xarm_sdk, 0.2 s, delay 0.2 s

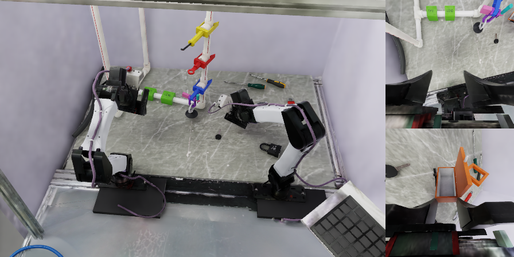R 322 -166 101, 72 13 -68, 67 -40 63, 50. L 202 276 228, 68 -17 -71, -24 -97 1, 87. Camera -740 -45 1165, 67 7 -74, 9 -100 -1
right.set_servo_cartesian([321.9, -165.5, 100.8, 136.9, -22.0, 78.6])
right.set_gripper_position(488)
left.set_servo_cartesian([201.6, 276.1, 227.9, 179.6, -44.8, -13.4])
left.set_gripper_position(847)

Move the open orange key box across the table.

right.set_servo_cartesian([328.5, -173.3, 97.9, 129.3, -36.8, 64.9])
right.set_gripper_position(69)
left.set_servo_cartesian([201.7, 276.1, 228.2, 179.6, -44.9, -13.4])
left.set_gripper_position(850)
